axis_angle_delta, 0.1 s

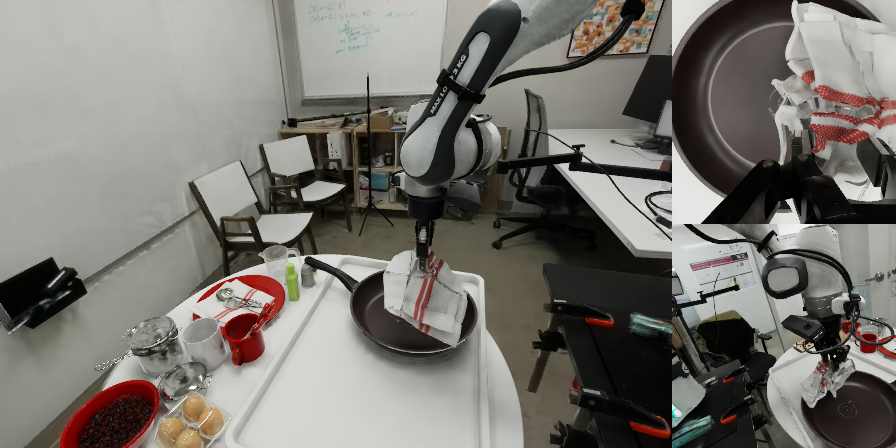R 452 -188 202, -2 7 -100, 1 100 7, 38. Camera 426 452 627, 30 -84 -45, -95 -30 -7

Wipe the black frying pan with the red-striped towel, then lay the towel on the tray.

position: -0.6 0.6 1.4; rotation: 0.53 -0.50 -0.69 2.0; gripper: 0.0
